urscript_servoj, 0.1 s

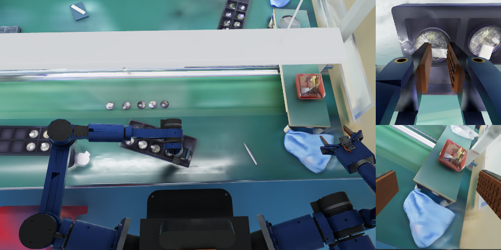R joints 85 -89 -152 76 116 -35, 324 -506 358, 80 3 -60, 30 -89 35, 75. L joints -4 78 -85 97 -69 -71, 347 38 56, 20 -7 -98, 32 95 0, 16. Camera -14 21 1295, 38 -1 -93, -2 -100 0
servoj([1.4833, -1.5469, -2.6549, 1.3236, 2.0313, -0.6079]) # right
rq_move(0) # right
servoj([-0.0672, 1.3557, -1.4754, 1.6996, -1.2096, -1.2478]) # left
rq_move(201) # left

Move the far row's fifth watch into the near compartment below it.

servoj([-0.0461, 1.3672, -1.4635, 1.7196, -1.2064, -1.2478]) # left
rq_move(231) # left
